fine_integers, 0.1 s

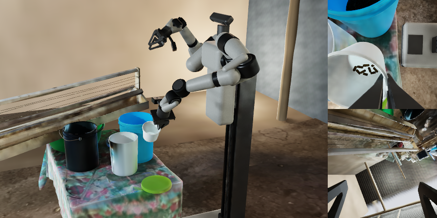R 283 -257 521, 80 4 -60, 28 86 43, 89. L 372 159 224, 4 -46 -89, -100 -4 -2, 4. Camera 880 1716 912, -30 -89 -34, -95 32 0
28259,-25748,52068,5758,21655,3421,8911,37177,15940,22364,20009,-19328,5143,449

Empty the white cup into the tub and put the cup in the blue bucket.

28259,-25748,52068,5758,21654,3421,8911,38690,15220,24441,20870,-17309,5694,0
